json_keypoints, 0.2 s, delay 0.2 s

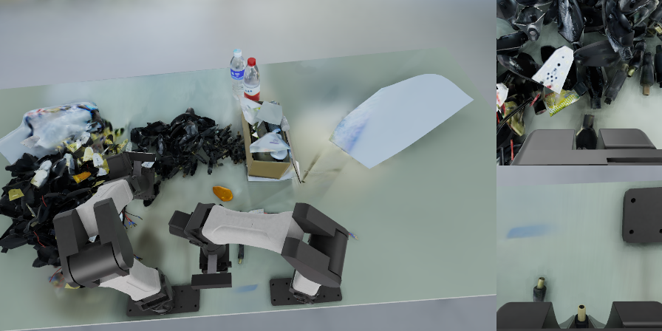R 122 39 56, -16 0 -99, 2 100 -1, 14. L 335 273 18, 58 -8 -81, -16 -99 -2, 2. Camera -97 -44 844, 53 -2 -85, -6 -100 -2
{"right": {"points": [141.4, 39.7, 174.7, 122.1, 22.3, 56.4, 122.7, 56.2, 56.1]}, "left": {"points": [266.1, 283.5, 115.8, 333.6, 262.6, 18.2, 337.2, 284.3, 18.5]}}

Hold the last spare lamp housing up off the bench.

{"right": {"points": [141.1, 39.8, 174.8, 122.0, 29.4, 56.3, 122.3, 49.4, 56.2]}, "left": {"points": [264.1, 283.8, 136.8, 328.4, 243.2, 39.0, 338.5, 304.3, 39.9]}}
